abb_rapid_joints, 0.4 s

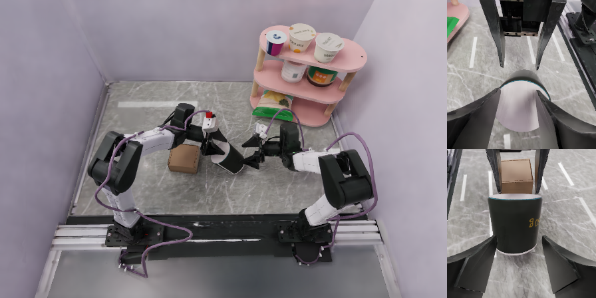R joints 13 90 32 29 -63 -26, 285 -91 118, 17 96 -22, 98 -17 0, 74. L joints -28 103 59 9 66 31, 298 -13 151, -14 -96 -23, -99 14 3, 55. Camera -187 17 949, 51 -3 -86, -2 -100 3
T_ROB_R: MoveAbsJ [13.3,89.6,31.6,28.7,-63.2,-26.3], vmax, fine, tool0;
T_ROB_R: g_MoveTo 73.5;
T_ROB_L: MoveAbsJ [-28.3,103.2,59.4,8.5,66.3,31.0], vmax, fine, tool0;
T_ROB_L: g_MoveTo 55.4;

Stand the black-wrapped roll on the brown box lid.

T_ROB_R: MoveAbsJ [8.7,90.7,28.7,25.4,-68.6,-33.8], vmax, fine, tool0;
T_ROB_R: g_MoveTo 74.1;
T_ROB_L: MoveAbsJ [-27.4,102.5,47.7,26.9,63.9,23.3], vmax, fine, tool0;
T_ROB_L: g_MoveTo 69.9;
